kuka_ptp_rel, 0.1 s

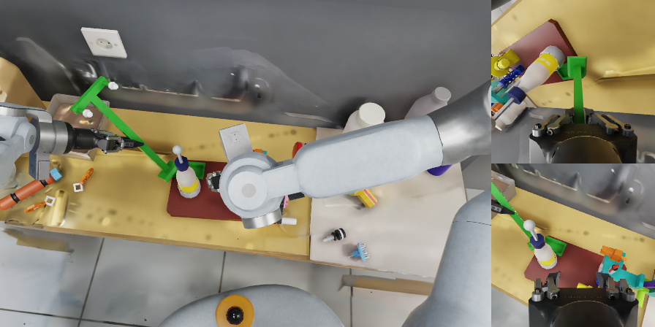R joints -140 -55 100 124 153 0 71, 450 -52 233, 50 5 -87, 9 -100 -1, 60. L joints -32 -53 106 -59 76 -20 -51, 626 149 153, 16 -73 -67, 70 56 -44, 16. Camera 84 -4 991, 45 -10 -89, -23 -97 0

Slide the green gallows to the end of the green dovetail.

R: GRIP(60.6)
L: PTP_REL {A1 -0.21, A2 -1.04, A3 0.45, A4 0.98, A5 2.52, A6 2.43, A7 -1.76}
L: GRIP(0.0)
